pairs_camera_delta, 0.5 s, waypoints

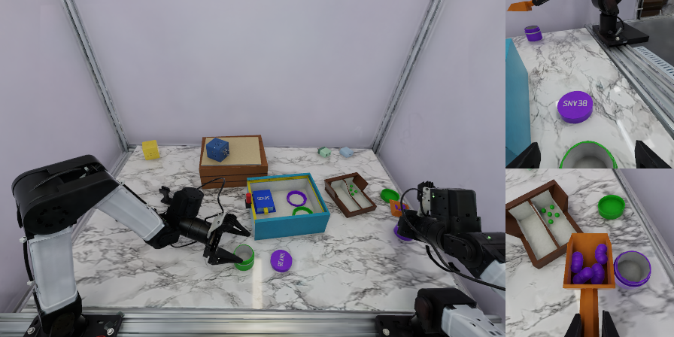R 413 142 652, 13 2 99, 96 26 -13, 14. L -29 208 648, 93 36 1, -24 66 -71, 77. Camera 658, 1 -76 -64

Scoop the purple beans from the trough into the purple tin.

R: position x=+25 y=+34 z=-15 rotation rx=-8.0 ry=+10.8 rz=+10.0 grip=-14 | L: position x=+0 y=+0 z=+0 rotation rx=+0.1 ry=+0.0 rz=+0.0 grip=+1
